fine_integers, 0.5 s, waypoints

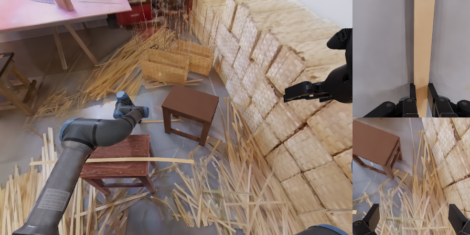R 378 -337 787, 48 -2 -88, -1 -100 2, 88. L 837 302 15, 0 -20 -98, 100 5 -1, 17. Camera 77 -2 1118, 59 0 -81, 0 -100 0
37771,-33716,78659,30253,-86,7752,8757,83703,30193,1549,20602,21664,-2210,1707

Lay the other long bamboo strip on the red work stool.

37771,-33715,78661,30253,-86,7752,8760,82104,42885,16504,20592,21651,-2227,0
